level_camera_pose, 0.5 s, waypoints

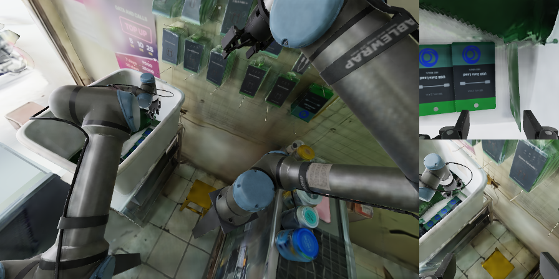R 129 227 515, -20 88 43, 92 2 40, 88. L -234 842 773, 2 100 5, 35 -5 94, 60. Camera 663, 15 80 59, 98 -19 0
R532557379480588543592502540088 L442711443502600505535495594060

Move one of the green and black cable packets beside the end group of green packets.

L445731452503599512527488595060
